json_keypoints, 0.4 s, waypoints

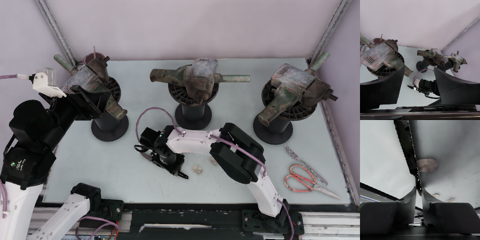R 162 34 14, 5 7 -100, 85 -53 1, 17. L 219 242 405, 97 -24 -8, -19 -90 40, 85. Camera -192 -49 967, 52 8 -85, 8 -100 -4
{"right": {"points": [155.9, 26.1, 133.8, 146.3, 43.8, 14.1, 177.4, 24.4, 14.3]}, "left": {"points": [103.0, 270.1, 414.4, 209.5, 194.6, 425.9, 229.0, 289.0, 383.7]}}

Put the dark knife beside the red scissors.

{"right": {"points": [154.1, 29.3, 133.8, 150.5, 43.0, 14.2, 167.8, 32.9, 14.2]}, "left": {"points": [103.0, 270.2, 414.6, 209.5, 194.7, 426.2, 229.0, 289.1, 384.0]}}
